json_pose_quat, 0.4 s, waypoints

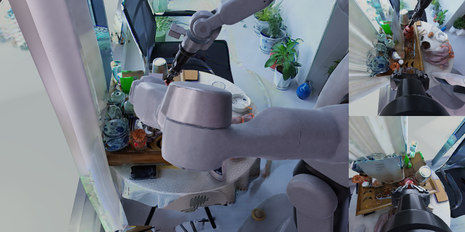R 654 38 149, 36 21 -91, 50 -87 0, 12. L 481 260 169, 23 -29 -93, -78 -62 0, 45. Camera -17 713 974, 46 -49 -74, -73 -69 0
{"right": {"position": [0.654, 0.038, 0.149], "rotation": [0.055, -0.944, -0.251, -0.207], "gripper": 0.012}, "left": {"position": [0.481, 0.260, 0.169], "rotation": [0.083, 0.884, -0.426, 0.171], "gripper": 0.045}}

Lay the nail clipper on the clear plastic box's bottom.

{"right": {"position": [0.659, 0.039, 0.141], "rotation": [0.055, -0.944, -0.252, -0.208], "gripper": 0.005}, "left": {"gripper": 0.039}}
